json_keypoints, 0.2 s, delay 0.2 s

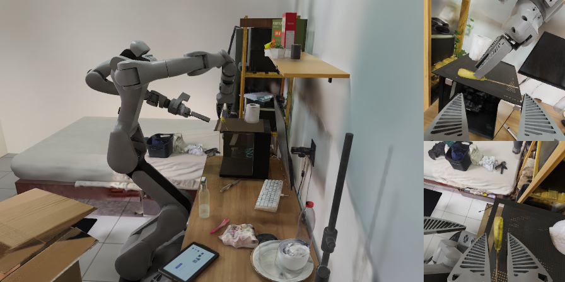R 383 319 337, -11 37 -92, 96 27 -1, 41. L 300 261 327, 93 1 -37, 14 -93 33, 119. Camera 522 -1544 862, -10 93 -34, 99 11 0
{"right": {"points": [396.7, 274.4, 447.6, 354.2, 310.5, 337.1, 412.5, 326.9, 336.7]}, "left": {"points": [188.4, 259.1, 371.5, 309.8, 195.6, 350.2, 290.2, 325.6, 304.8]}}

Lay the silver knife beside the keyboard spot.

{"right": {"points": [398.9, 211.9, 473.0, 360.5, 256.2, 363.9, 420.9, 267.7, 364.6]}}
